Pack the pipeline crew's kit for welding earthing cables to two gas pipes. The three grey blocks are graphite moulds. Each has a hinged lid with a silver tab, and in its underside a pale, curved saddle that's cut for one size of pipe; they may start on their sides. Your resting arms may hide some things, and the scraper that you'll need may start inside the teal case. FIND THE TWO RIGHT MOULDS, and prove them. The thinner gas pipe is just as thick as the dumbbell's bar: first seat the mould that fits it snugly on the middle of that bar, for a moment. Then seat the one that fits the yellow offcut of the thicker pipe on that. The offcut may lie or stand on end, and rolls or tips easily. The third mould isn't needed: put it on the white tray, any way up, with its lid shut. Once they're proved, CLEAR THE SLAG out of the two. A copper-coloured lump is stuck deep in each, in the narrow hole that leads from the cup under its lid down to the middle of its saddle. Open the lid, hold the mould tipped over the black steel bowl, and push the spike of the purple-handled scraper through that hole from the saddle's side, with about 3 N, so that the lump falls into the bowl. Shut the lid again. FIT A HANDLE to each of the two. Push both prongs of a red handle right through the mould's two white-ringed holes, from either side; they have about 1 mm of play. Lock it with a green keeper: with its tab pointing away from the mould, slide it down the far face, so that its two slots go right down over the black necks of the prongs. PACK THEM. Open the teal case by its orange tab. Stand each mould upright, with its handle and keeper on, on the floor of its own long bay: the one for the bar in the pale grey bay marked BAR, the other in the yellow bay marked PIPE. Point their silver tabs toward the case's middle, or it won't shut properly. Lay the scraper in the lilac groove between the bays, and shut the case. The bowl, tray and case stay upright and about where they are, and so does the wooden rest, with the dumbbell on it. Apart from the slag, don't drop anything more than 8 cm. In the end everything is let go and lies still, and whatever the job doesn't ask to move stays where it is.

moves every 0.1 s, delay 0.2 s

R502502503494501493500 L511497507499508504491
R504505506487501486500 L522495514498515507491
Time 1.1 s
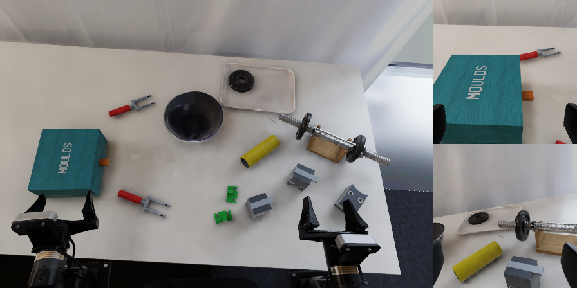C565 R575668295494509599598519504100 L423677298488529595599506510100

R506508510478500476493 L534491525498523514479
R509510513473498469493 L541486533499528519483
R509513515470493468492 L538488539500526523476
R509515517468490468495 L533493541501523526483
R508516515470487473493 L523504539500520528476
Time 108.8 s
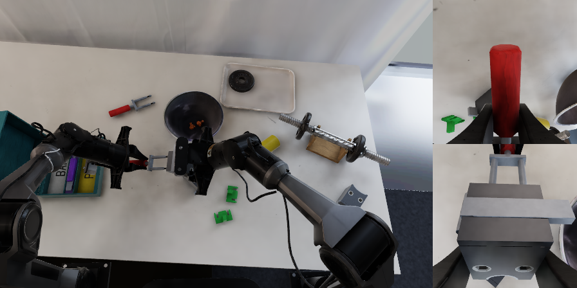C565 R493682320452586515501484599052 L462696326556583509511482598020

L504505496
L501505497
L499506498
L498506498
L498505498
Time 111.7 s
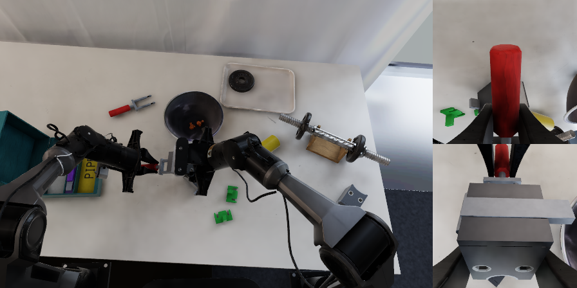C565 R493682319452586515501484599052 L470697323556583506509486599020

L507490502503502500490
L507490502503502500490
L507490501
L508490501
L508489501
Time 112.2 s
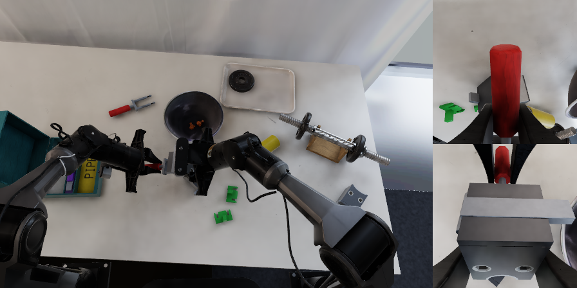C565 R493682319452587514501484599052 L473695322556582506509486599020

L508490501
L507489501
L507489501
L507490502
L508490501
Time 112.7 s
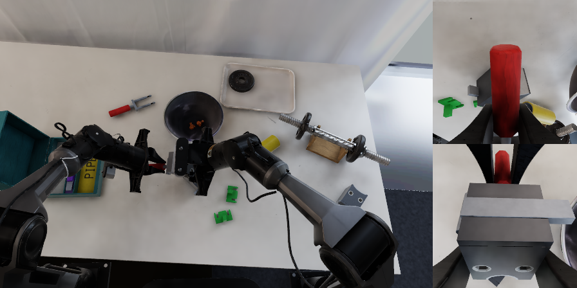C565 R493682319452587514501484599052 L475694322556582506509486599020

L508489501
L507490501
L507490501
L508490501
L508490501
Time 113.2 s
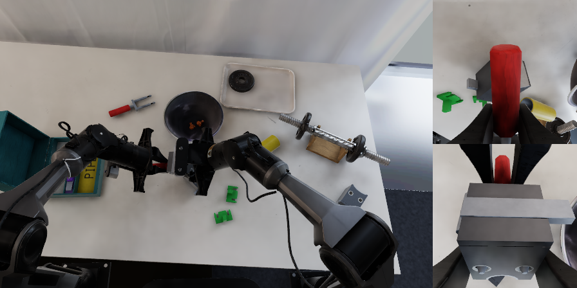C565 R493682319452587514501484599052 L478692322556582506509486599020

L508489500
L508489500
L508490500
L505491501
L505492501
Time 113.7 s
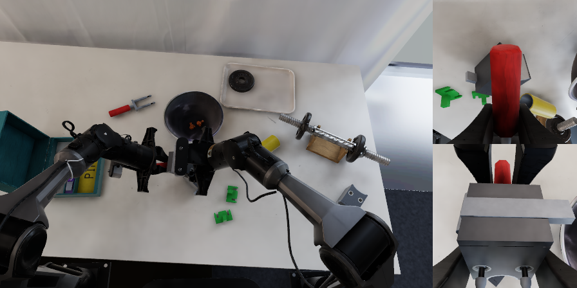C565 R493682319452587515501484599052 L480690321556583507509486599020

L505492500
L505492500
L505492500
L505492500
L504493500
L504494500
L504495499
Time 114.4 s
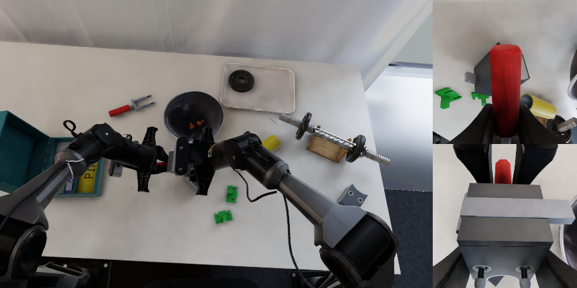C565 R493682320452586515501484599052 L481690322555583507510485598020

R499502500 L503496499
R499503500 L503496499
R499503500 L503497499
R499503499 L503497499
R499503499499500499529 L503497498
R499503499499500499529 L503497498
R500504499499500499523 L503498498
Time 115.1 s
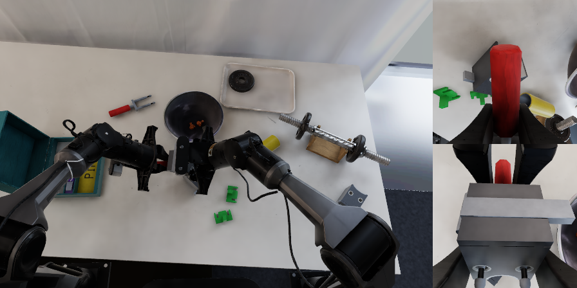C565 R493681320452586515501483599055 L481689322555583508510484598020

R503508496498500498500 L496501503
R504509495498500497500 L494502506
R504509496498500498500 L494502505
R503507497498499498500 L495502505
R509496496 L496502504
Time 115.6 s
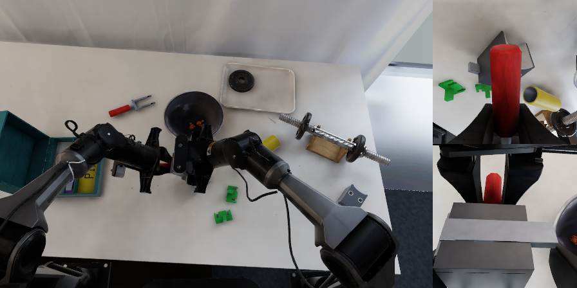C565 R492680321450585517502482598080 L483688320557582506512485598020

R514483494 L498502503
R525477491498500496494 L499502501
R535474491497501494494
R538505493494503486479
R537534495492505480481
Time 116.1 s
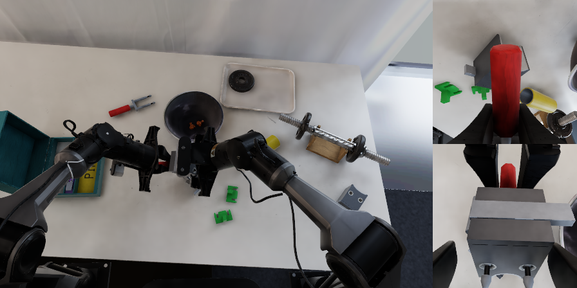C565 R496677317453587513501486599076 L482688321556582507511484598020

R538554494490506476475 L488501507499495501490
R541564492489506473483 L476501514499491501490
R542560489489505473492 L457501523499484500490
R541552489491504475500 L445501529499480500490
R533536490494502481500 L450501523499482500490
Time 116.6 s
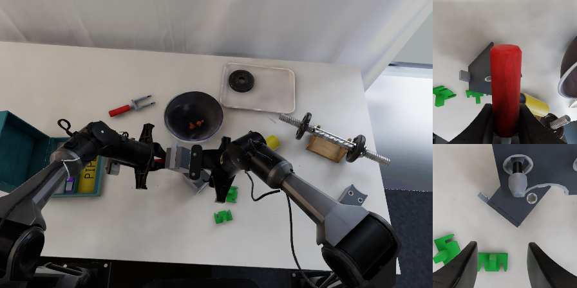C565 R511692314480598503506498600041 L477688325555583511505483598020

R525525492496501486500 L460501516499486499490
R515512495498500492500 L479501508499492499490
R508505497498500495500 L493501503499497499490
R505501498499500497500
R504500498
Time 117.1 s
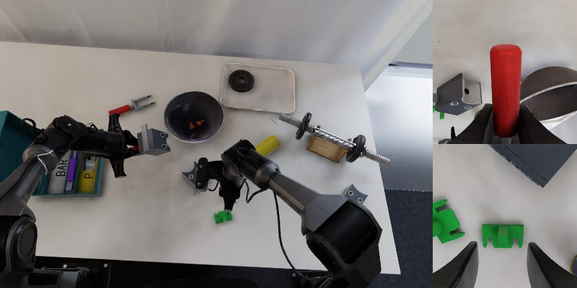C565 R521705311500600497509503600040 L460688334551583523484483597020

R503500499 L502501499
R502500499 L502501499
R502499499
hold
hold
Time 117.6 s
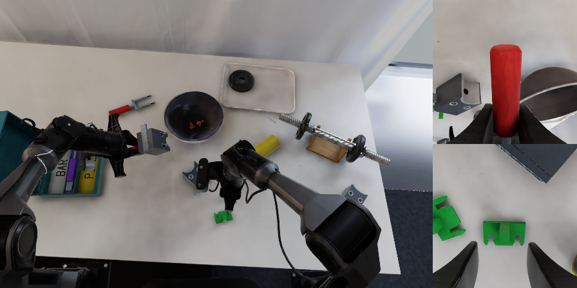C565 R522705310501600496509504600040 L460688334551583523483483597020

hold
hold
hold
hold
hold
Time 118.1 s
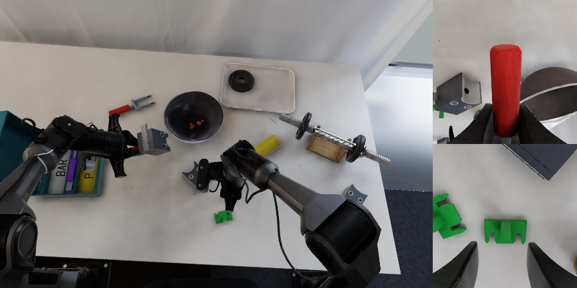C565 R523705310502600495509504600040 L460688334552583523483484597020

R499510501
R498518502
R498520502501500500500
R499520501
R500518500
R500516500
R500513500
R500511501
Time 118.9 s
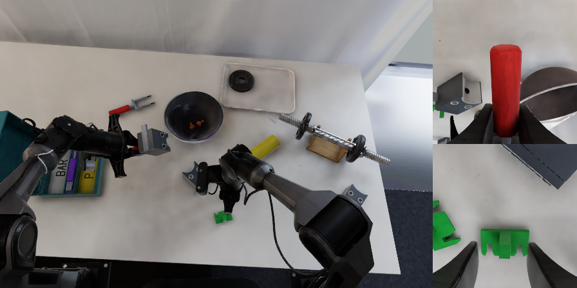C565 R522711310503600496509504600040 L460688333552583522483484597020

R500511500
R500512500
R501513500
R501511500
R501508500
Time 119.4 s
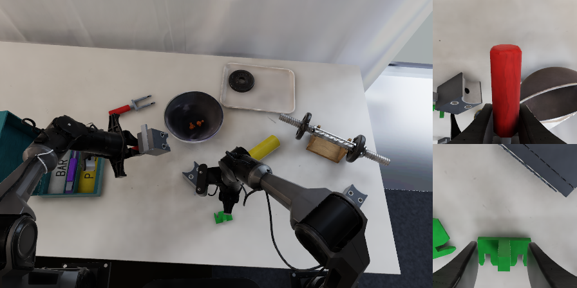C565 R522715310503600496509504600040 L460688333552583522483484597020

R500505500
R500504500
R501504500
R501503499501500500460
R501502499500500500460
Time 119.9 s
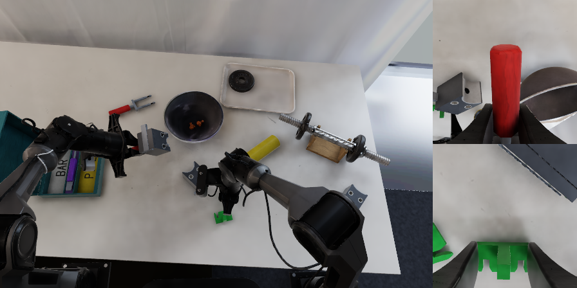C565 R522717310503600496509504600040 L460688333552583522483484597020

R500501500500500500476
R499500500500500500491
R500500500500500500491
R500500500500500500491
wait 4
R499487500 L505498501503506501490
R499475501 L511496501507512503490
R496452506505500504491 L519494505514521506490
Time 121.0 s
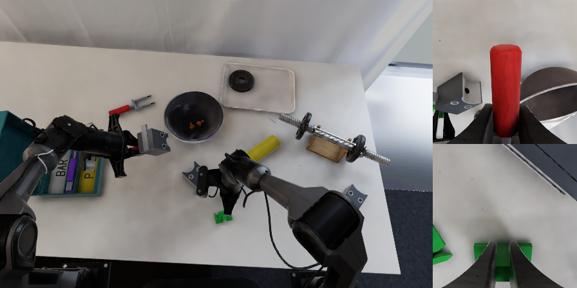C565 R523717310503600496509504600009 L460688333552583522484484597020

R493434511511500508491 L525492509519527508490
R490424517518501514491 L528491520525528510490
R488421520523501518491 L528491529528526512490
R487421522527502520491 L529483535528524507490
R486421525530502522491 L531473538525523501490
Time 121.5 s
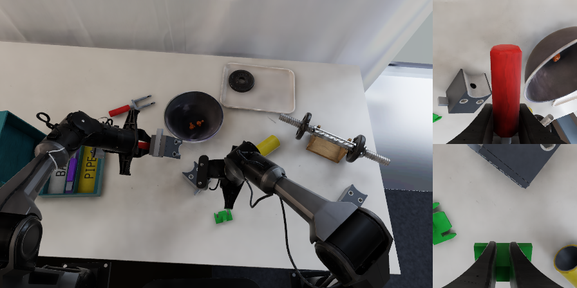C565 R520698314494599509509492599009 L470685335554581522517464592020

R482424527532502525491 L526471530518518497490
R478425529533501527491 L521472522512513494490
R471427528533499529491 L512483510506507496490
R466428526533497530491 L506491504502504497490
R461435517531493531491 L501497502
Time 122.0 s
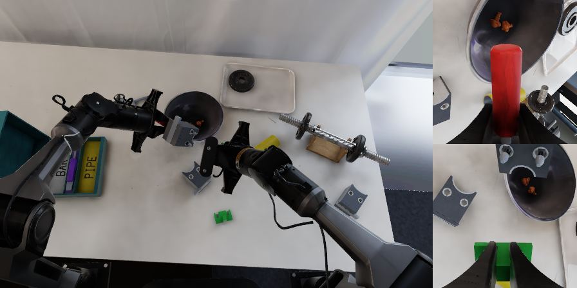C565 R513668325466580549519455587009 L481676347561574529538440570020

R457441508530490532491 L500498501
R461475495520488526491 L499498502
R466506487511487519491 L499497503
R476523486503489510491 L499497503
R485526488499492505491 L499498502
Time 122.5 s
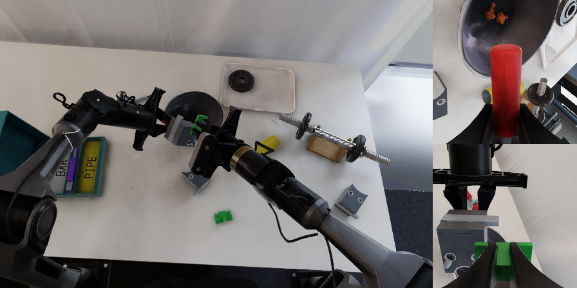C565 R498650332438541567532435569009 L483676347563573527540440569020

R492511493500496503491
R496500497501498503491
R497494499501499503491
R498494500
R499495500
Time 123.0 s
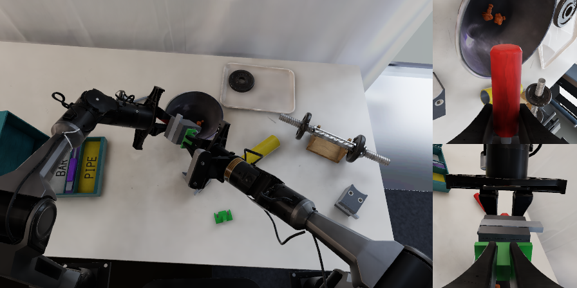C565 R492659328429536561529436571009 L483675347563572528539439569020

R499495500
R499496501
R500497501
R500498501
hold
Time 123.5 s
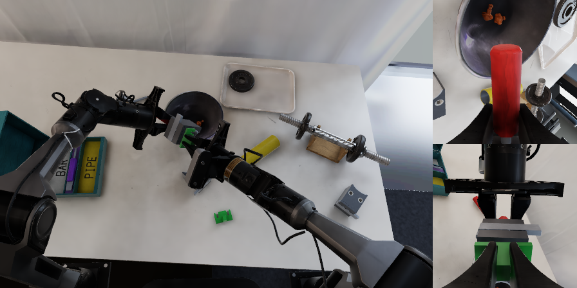C565 R492658328428534561530437571009 L483675347563572528539439569020

hold
R498501502
R496503504501501501491
R495504506
R495504507501501502491
R496502505
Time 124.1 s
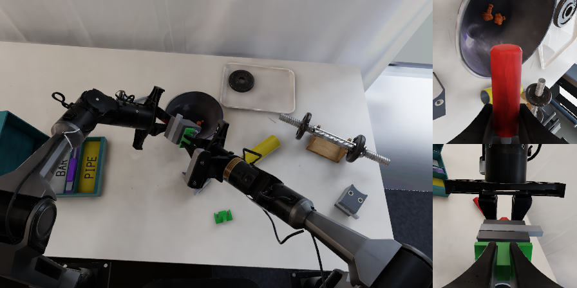C565 R491659328428534561530436571009 L483675347563572528539439569020

R497501505
R498502506
R498502506
R499500505
R500498504
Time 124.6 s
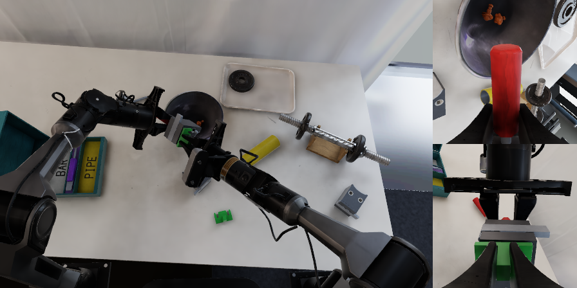C565 R490662330428533561531437571009 L483675348563572528539439569020

R500498503
R501498504
R500498504
R500498503
R501498502
R501498502
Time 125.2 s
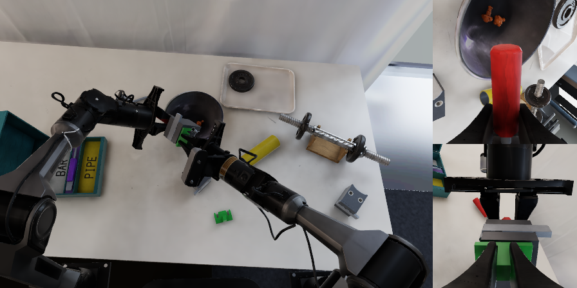C565 R489662330428533561531437571010 L482675348563572528539439569020

R501499502
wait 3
R501501502
R502502503
R504505504
R505508504
R505510503
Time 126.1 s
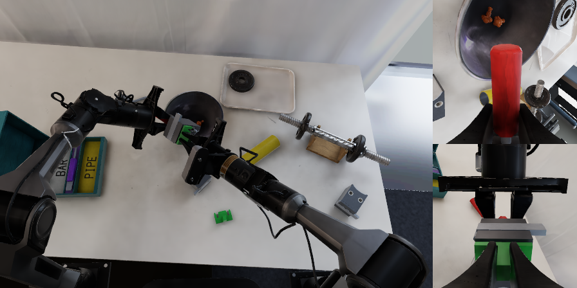C565 R490661331428532562533437570010 L482675348563572529539439569020

R506512501
R506514500 L502500498
R507515500498500497491 L502500498
R508517501497501496491 L502500498
R509519502497501495491 L501500498
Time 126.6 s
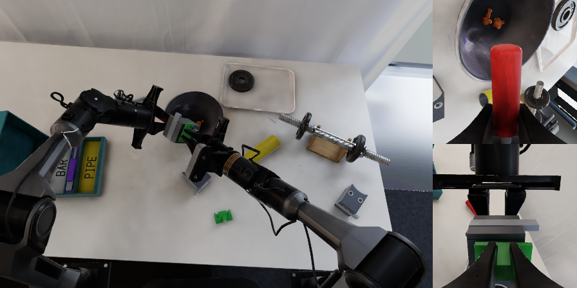C565 R491661333427529562533436569010 L482675348563572529538439569020

R509519502497501495491 L501500498
R509519501496502495491 L501500498
R509519502496502495491
R508519501496502495491
R508518502496502495491
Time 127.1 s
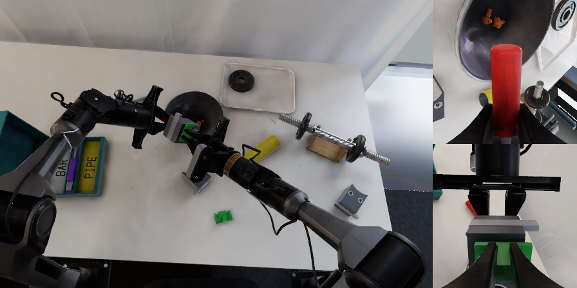C565 R491661333427528562533436569010 L482675348563572529538439569020

R508519502496502495491
R508518501496502496491
R508517501497502496491
R507517501497502496491
R507516502496502495491
R507516502496502495491
R507516502496502495491
R503508499497501496491
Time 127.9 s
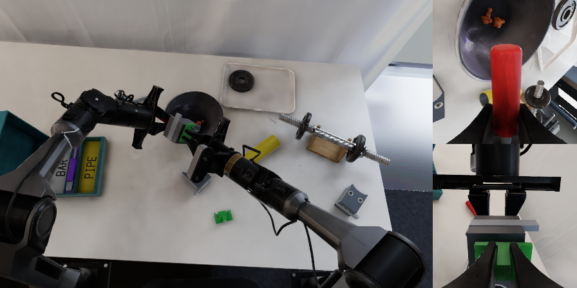C565 R491661333426528562533436569010 L482675348563572529539439569020

R500503496498500497491
R497497493
R493492491499500498491
R493491492
R493491492500499500491 L499499503
R493493495 L499499503
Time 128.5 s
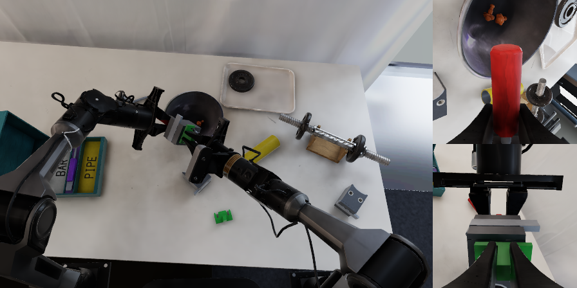C565 R491662332428532562533437570010 L482675347564572527540439569020

R493495497501498501491 L499499504
R493495498502498501491 L499499503
R493495497502497501491 L499499503
R493495497502497501491 L499499503
R493495497502498501491 L499499503
R493494497 L499499503
R493494497502498501491 L499499502
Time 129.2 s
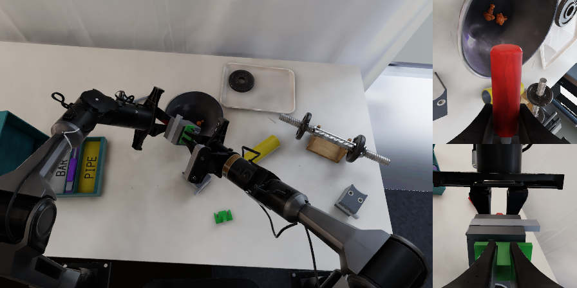C565 R491662332429533562533437570010 L482675347563572527540439569020

R494495496 L499499502
R495495497
R496495498
R496495498
R496495498
R497496498
R498496498
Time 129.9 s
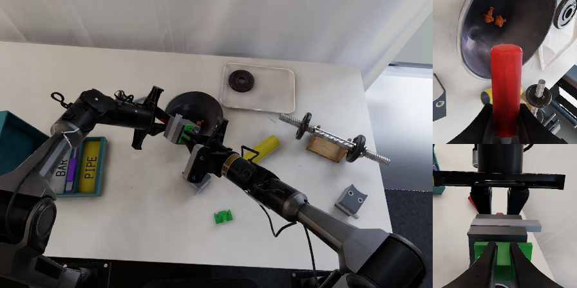C565 R491662332429533562532436570010 L482675348563572528539439569020

R499496499
R499497499
R499497500
R500497500
R500498500
R500498500
hold
R500501500
R500502500
R503505501
R505509503
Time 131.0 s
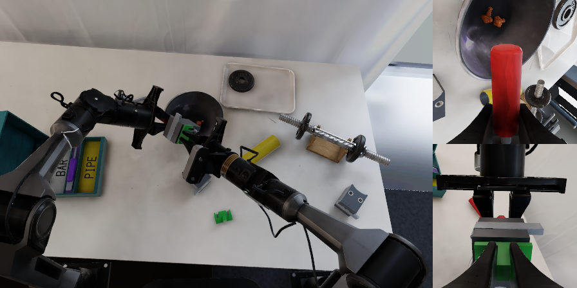C565 R490661332428532562532436570010 L482675348563572528539439569020

R506510503
R507512503498501498491
R509515504497502498491
R509515504497502497491
R511516505497502497491
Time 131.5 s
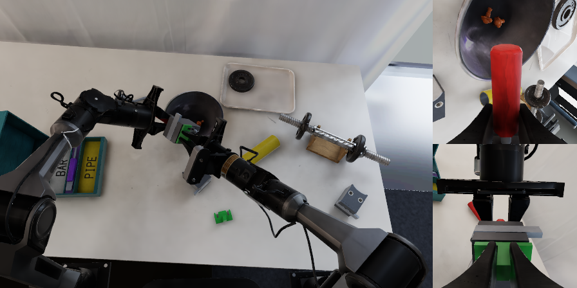C565 R490661331427529561532435569010 L482675348563572529539439569020

R512519506497503496491
R512519506497503496491
R511517505497503496491
R509515505497503496491
R509514504497502497491
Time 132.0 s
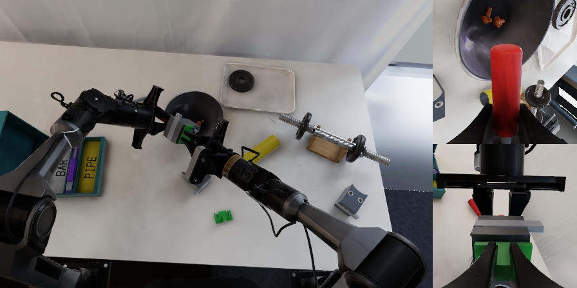C565 R491662332427530561532436569010 L482675348563572529539439569020

R509514504497502497491
R508514504497502497491
R506512503498502497491
R505508502498501498491
R503505501
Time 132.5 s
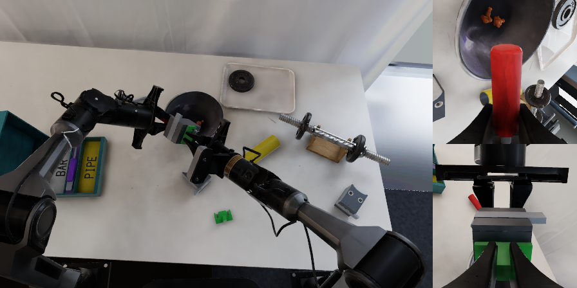C565 R492664333428531562532436570010 L482675348563572529539439569020

R502503500
hold
hold
R500501500500501499519
R500501500500501499519
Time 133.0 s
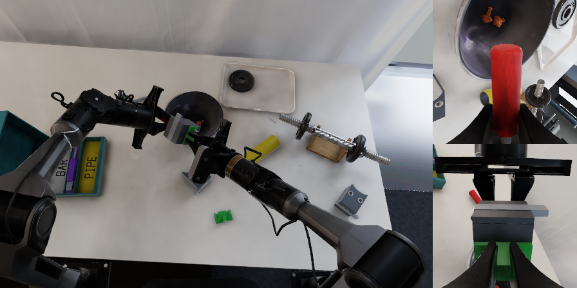C565 R493665333429533562532437570010 L482675348563572528539439569020

R500501499500500499514
hold
hold
hold
hold
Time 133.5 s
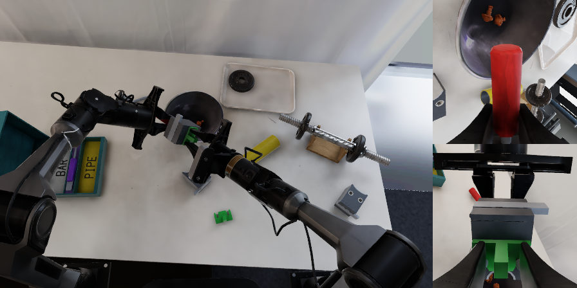C565 R493666333429534562532436570028 L482675348563572528539439569020

R507496492
R516493486
R523499478494501501510
R526503474489503503510
R518521479479507504527 L486503500504503507490
R509537485472511504523 L473505499507507513490
R503548487467514503532 L450509496510514524490
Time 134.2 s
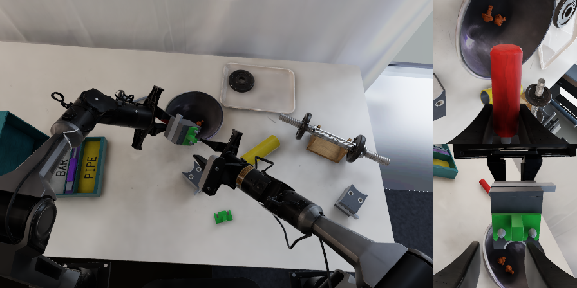C565 R501668325431540560534444576043 L482675348563572528540439569020

R501554485465515502523 L431511494512518532490
R504554484466518501511 L419509492511521537490
R506552483467520501500 L415506492509521538490
R505541485475516500500 L414502490506520538490
R505531488480514500500 L414500488503519537490
